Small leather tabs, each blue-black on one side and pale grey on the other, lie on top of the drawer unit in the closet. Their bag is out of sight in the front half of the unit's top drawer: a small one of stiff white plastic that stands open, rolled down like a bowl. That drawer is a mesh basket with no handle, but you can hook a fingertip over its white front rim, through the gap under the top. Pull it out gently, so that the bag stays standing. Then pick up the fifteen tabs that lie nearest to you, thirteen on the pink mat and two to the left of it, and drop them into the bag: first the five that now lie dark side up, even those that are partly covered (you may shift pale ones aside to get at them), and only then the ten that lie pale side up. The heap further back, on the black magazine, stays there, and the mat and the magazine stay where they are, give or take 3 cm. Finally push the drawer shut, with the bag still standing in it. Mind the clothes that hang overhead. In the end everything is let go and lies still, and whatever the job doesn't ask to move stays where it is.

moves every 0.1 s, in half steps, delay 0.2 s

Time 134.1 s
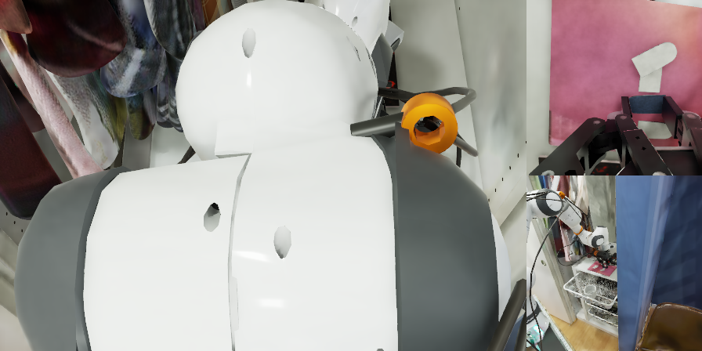C564 R521718366500600500400500491035e500578274

R500506496
R500506496
R500474491
R499444484
R489432433497500501490
R481426382494500499490
R473436327489502500490
R467448296487502499490
R464468284488504497490
R462484283488504497490
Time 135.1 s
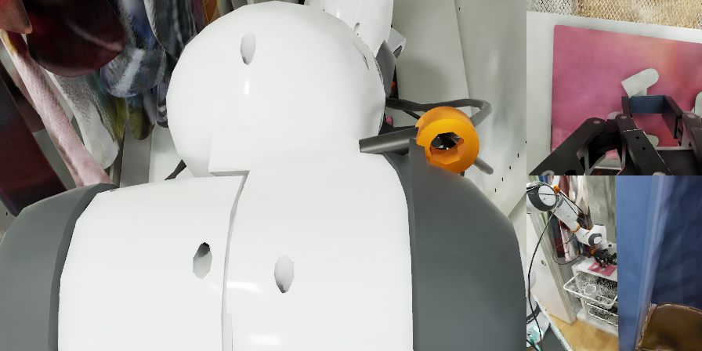C564 R519712356499600498400499491035e499572268

R467524303488506497490
R470558324488506497490
R483600369488506497490
R487630408490508498490
R491620448490508498490
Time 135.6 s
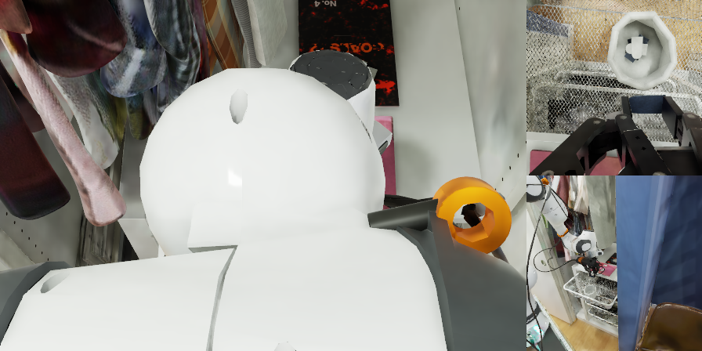C564 R514717324500600490400499492035e498563258

R499606469492504499490
R504564486494502499490e506542545
R503528499
R503502503
R501490503
